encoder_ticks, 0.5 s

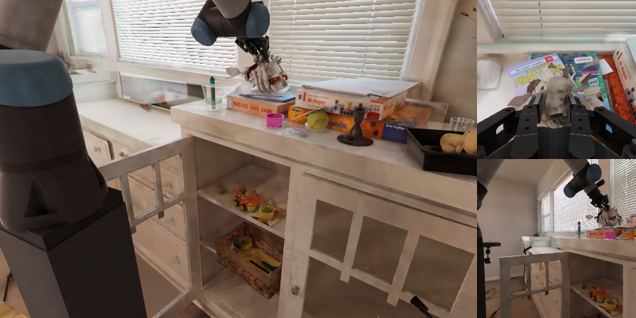R joints -192 -60 99 -175 -92 2, 772 -37 199, 69 -18 -70, -25 -97 0, 29. Camera -224 -439 271, 82 40 -41, 44 -90 0
-138,1366,3177,57,1003,2067,29

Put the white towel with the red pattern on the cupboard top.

-138,1368,3173,57,1002,2067,60
